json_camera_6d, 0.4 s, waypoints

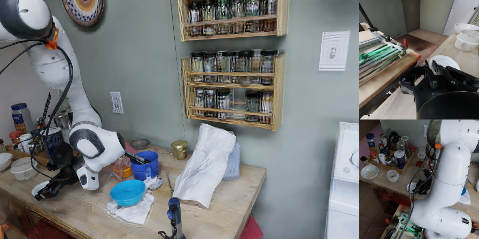R -483 261 860, -83 55 7, -13 -33 94, 21. Camera 521, -9 -93 -34
{"arm": {"position": [-0.483, 0.261, 0.860], "rotation": [-0.535, -0.770, -0.346, -0.135, -0.327, 0.936], "gripper": 0.021}}

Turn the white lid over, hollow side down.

{"arm": {"position": [-0.484, 0.258, 0.859], "rotation": [-0.544, -0.765, -0.346, -0.135, -0.327, 0.935], "gripper": 0.000}}
